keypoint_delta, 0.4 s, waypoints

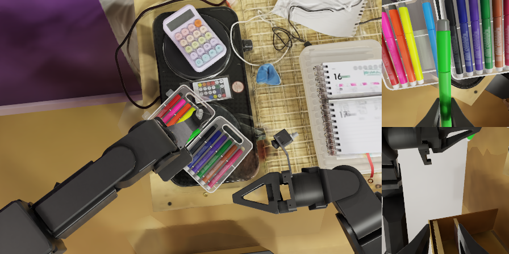R 89 681 22, -96 25 -13, 25 97 3, 29. L -39 760 115, 12 99 9, 62 -1 -78, 11. Camera 899, 0 98 21, 100 0 0

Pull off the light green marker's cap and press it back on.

R499499497498499502501507503 L506517526489502503490501491
